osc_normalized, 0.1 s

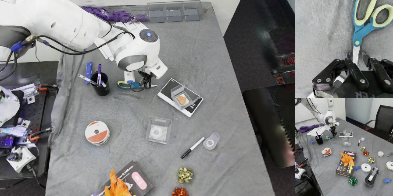R 642 108 16, -3 0 -100, 1 100 0, 36. Camera 609 -408 894, 3 45 -89, 100 -7 0

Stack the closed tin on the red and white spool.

[0.014, 0.065, 0.060, 0.008, -0.011, 0.052, 0.18]
